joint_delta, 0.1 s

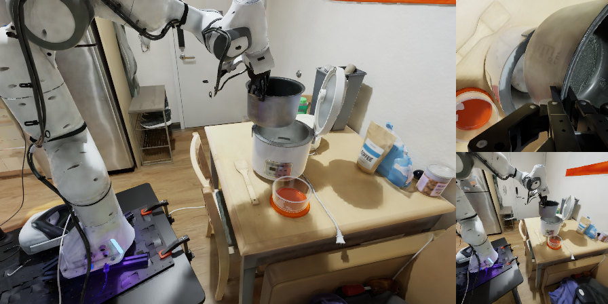R joints 3 -4 -4 -118 13 136 56, 629 22 380, 39 18 -91, 83 37 42, 11. Camera 68 -610 702, 45 69 -56, 84 -54 0

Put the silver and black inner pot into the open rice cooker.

R490524488530510491477489
